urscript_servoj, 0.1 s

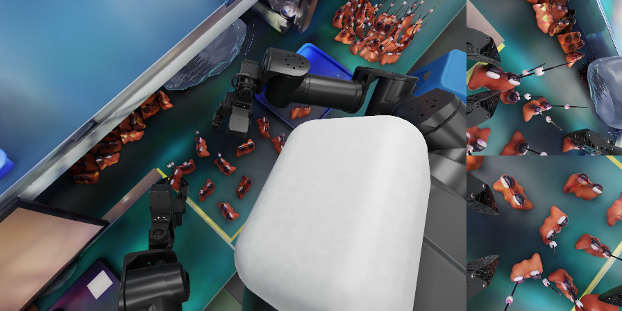R joints -16 -41 30 -113 35 3 87, 374 -151 72, 3 30 -95, 82 54 19, 59. L joints 9 36 -22 -136 15 57 -11, 384 80 81, 56 -50 -66, -72 -68 -10, 37. Camera 158 52 860, 18 -19 -96, -73 -69 0
servoj([-0.2772, -0.7070, 0.5255, -1.9735, 0.6193, 0.0583, 1.5209]) # right
rq_move(92) # right
servoj([0.1511, 0.6256, -0.3781, -2.3746, 0.2594, 0.9997, -0.1856]) # left
rq_move(153) # left

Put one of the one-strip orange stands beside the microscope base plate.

servoj([-0.5105, -0.5613, 0.7078, -1.7927, 0.6832, -0.0953, 1.5949]) # right
rq_move(90) # right
servoj([0.3522, 0.6174, -0.1833, -2.4272, 0.2923, 0.9553, -0.1222]) # left
rq_move(195) # left
